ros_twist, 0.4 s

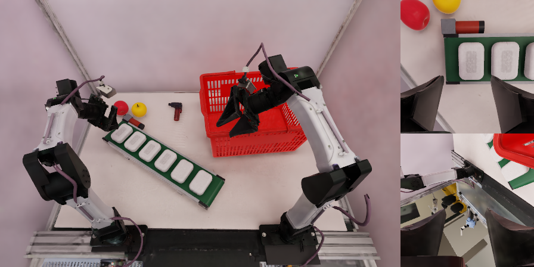R 242 -76 346, 0 81 -59, 2 -59 -80, 63. L 405 372 180, 57 -37 -74, -56 -83 -1, 74. Camera -140 -8 872, 56 2 -83, 0 -100 -2

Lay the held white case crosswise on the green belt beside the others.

right_twist: {linear: {x: 0.000, y: 0.000, z: 0.000}, angular: {x: 0.00, y: 0.00, z: 0.00}}
right_gripper: {position: 0.062}
left_twist: {linear: {x: 0.000, y: -0.002, z: -0.003}, angular: {x: 0.00, y: 0.00, z: 0.00}}
left_gripper: {position: 0.075}
